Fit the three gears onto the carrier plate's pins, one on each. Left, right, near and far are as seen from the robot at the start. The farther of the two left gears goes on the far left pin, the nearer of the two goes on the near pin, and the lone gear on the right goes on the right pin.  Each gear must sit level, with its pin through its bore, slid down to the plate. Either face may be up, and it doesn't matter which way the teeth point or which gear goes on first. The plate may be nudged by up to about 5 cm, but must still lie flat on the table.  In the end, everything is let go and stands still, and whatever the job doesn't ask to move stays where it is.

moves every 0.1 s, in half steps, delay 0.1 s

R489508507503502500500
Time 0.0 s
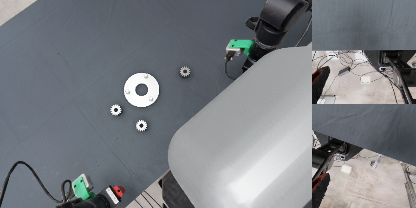C580 R576652302513597477553513584097 L470653208511599493577496564098

R457526526510512501500
R415554541517522501500
R381578548520528504500
R361594537520530507500
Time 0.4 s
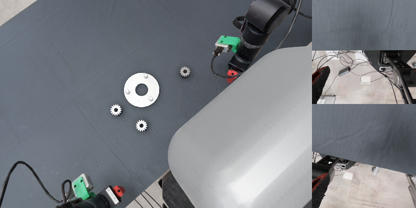C580 R569657307511598483560507580097 L470653208511599493577496564098

R357600523522532508500
R366594504519528508500
R390576491514522509500
R428548489508514506500
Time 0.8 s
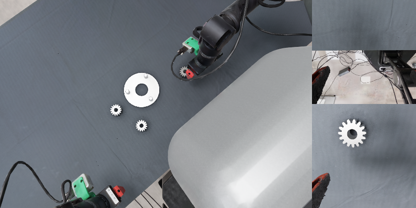C580 R542675313503600497576500564097 L470653208511599493577496564098

R468520494503506503500
R490506502
R499502507
R499502507
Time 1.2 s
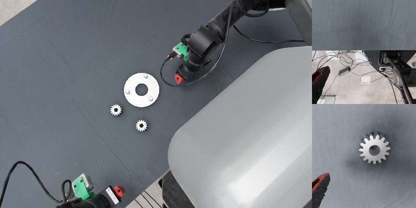C580 R533681311500600499580500561097 L470653208511599493577496564098

R499502507
R498502509
R500500506
hold
hold
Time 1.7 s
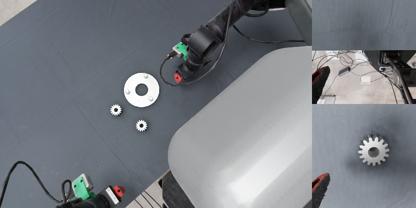C580 R533681311500600500580500560097 L470653208511599493577496564098

hold
R494506510500502500468
R490514518500504500468
R488518524500504500481
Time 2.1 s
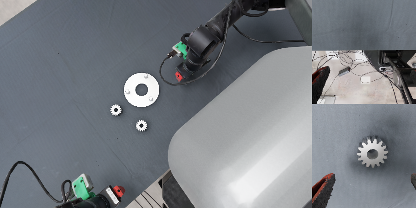C580 R533682313501600500581499559076 L470653208511599493577496564098

R488518521500504500500
R491512514
R495516503
R495526496
